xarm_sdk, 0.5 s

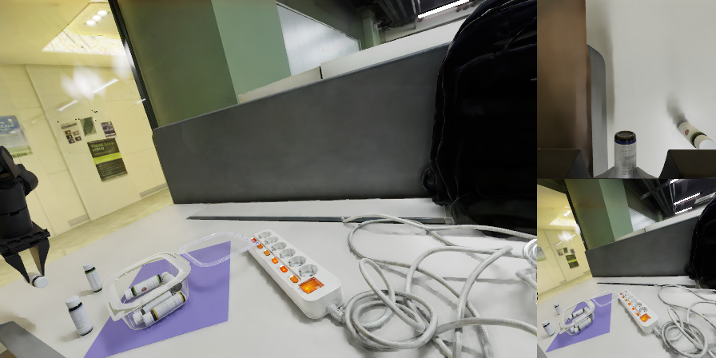R 285 415 120, -6 32 -95, 100 -2 -6, 19. Camera 148 -328 329, 81 54 -23, 50 -84 -22
arm.set_servo_cartesian([284.8, 414.9, 120.0, -176.1, -18.3, 87.7])
arm.set_gripper_position(223)

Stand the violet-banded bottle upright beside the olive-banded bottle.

arm.set_servo_cartesian([280.5, 428.4, 70.7, -179.2, -16.4, 90.3])
arm.set_gripper_position(0)
